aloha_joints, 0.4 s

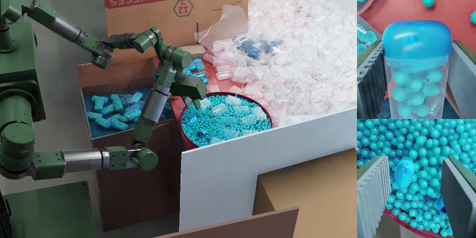R joints 163 -100 -115 -70 22 117 -11, 587 -60 139, 35 10 -93, 69 -70 18, 33. L joints -137 -93 142 -93 -25 114 -30, 570 141 55, 26 0 -96, -46 -88 -13, 36. Camera 173 -1547 1461, 17 72 -67, 97 -24 0
[-2.399, -1.623, 2.474, -1.615, -0.439, 1.989, -0.520, 0.42, 2.842, -1.742, -2.009, -1.217, 0.385, 2.049, -0.193, 0.39]

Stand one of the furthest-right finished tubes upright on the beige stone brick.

[-2.306, -1.566, 2.625, -1.854, -0.170, 2.001, -0.746, 0.11, 2.842, -1.742, -2.009, -1.217, 0.385, 2.049, -0.193, 0.38]
